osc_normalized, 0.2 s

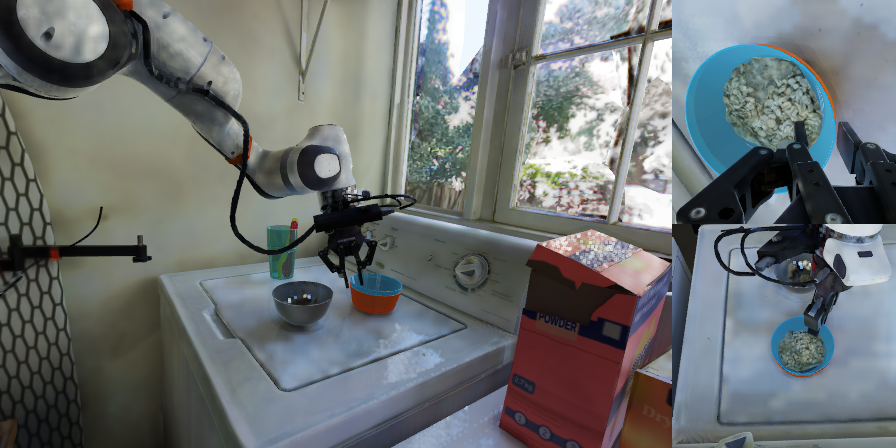R 718 102 68, 22 -12 -97, -83 50 -25, 25. Camera 252 -489 326, 56 81 -17, 83 -56 6

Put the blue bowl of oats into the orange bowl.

[-0.025, 0.013, 0.108, 0.000, 0.000, 0.000, 0.31]
